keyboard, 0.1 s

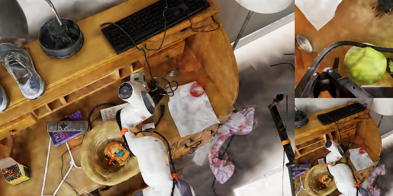R 26 1374 639, 35 85 39, -58 53 -62, 74. Camera 1403, 0 91 40, 100 0 0

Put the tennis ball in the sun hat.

> x40
